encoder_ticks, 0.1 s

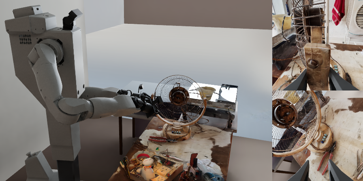R joints -51 -52 75 101 -104 -11 -11, 640 -64 314, 61 65 -45, 37 -74 -57, 29. L joints -13 15 -5 -107 12 9 -6, 585 249 261, 99 -4 -11, -4 -100 -3, 31. Torso joints -157. Base. Head 5 46. Camera 672 -1630 1019, -10 93 -34, 99 11 0
1470,1461,2902,3200,862,1923,1917,29,1901,2214,1996,828,2186,2154,1976,31,-157,0,0,2048,2104,2575

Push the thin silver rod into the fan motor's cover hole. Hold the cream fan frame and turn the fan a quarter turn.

1473,1461,2902,3201,862,1924,1918,30,1904,2153,1967,824,2132,2165,1878,0,-157,0,0,2048,2104,2575
